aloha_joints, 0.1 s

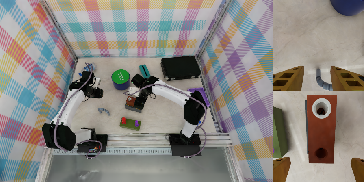R joints 49 100 83 -59 -6 -24, 232 -12 140, 7 24 -97, 96 -29 -1, 85. L joints -7 69 59 -57 0 0, 271 273 168, 37 -5 -93, -13 -99 1, 37. Camera -172 1 967, 50 1 -87, -1 -100 -1
[-0.125, 1.211, 1.038, -1.003, 0.002, 0.001, 0.40, 0.855, 1.741, 1.443, -1.037, -0.111, -0.411, 0.91]

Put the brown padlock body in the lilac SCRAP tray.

[-0.125, 1.211, 1.038, -1.003, 0.002, 0.001, 0.40, 0.863, 1.765, 1.402, -0.965, -0.104, -0.408, 0.92]
